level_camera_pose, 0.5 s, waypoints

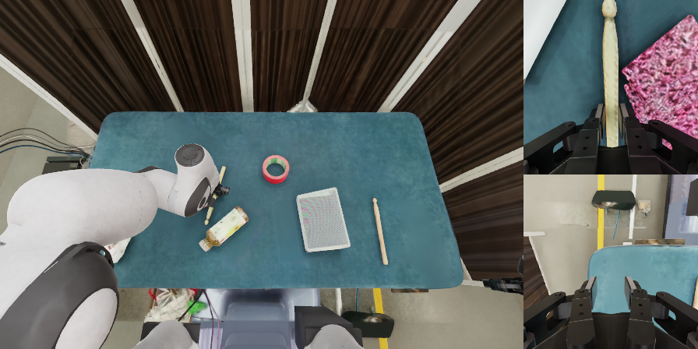R 649 698 -49, 0 100 0, -100 0 0, 33. L -167 843 247, 0 100 0, -97 1 23, 16. Camera 868, 1 93 36, 100 -1 0
R662675238500600500400500500033 L458711312500600500403501523016

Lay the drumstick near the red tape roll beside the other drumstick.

L462692311500600500402500522000
